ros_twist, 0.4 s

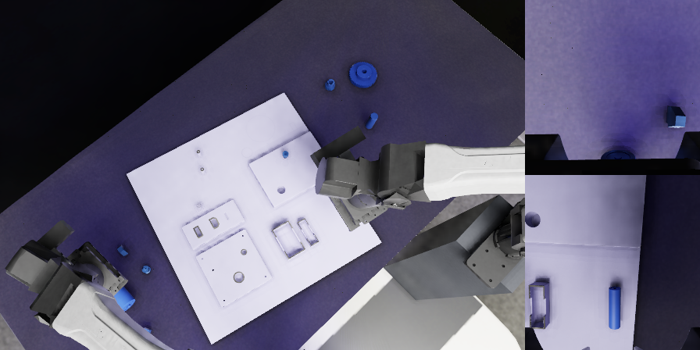R 239 -51 66, 20 -3 -98, -18 -98 -1, 42. L 457 378 32, 29 0 -96, 5 -100 2, 29. Camera 236 198 880, 22 -20 -95, -68 -73 0

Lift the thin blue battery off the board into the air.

right_twist: {linear: {x: -0.001, y: -0.001, z: 0.000}, angular: {x: 0.00, y: 0.00, z: 0.00}}
right_gripper: {position: 0.042}
left_twist: {linear: {x: 0.000, y: 0.001, z: -0.008}, angular: {x: 0.00, y: -0.01, z: 0.01}}
left_gripper: {position: 0.000}
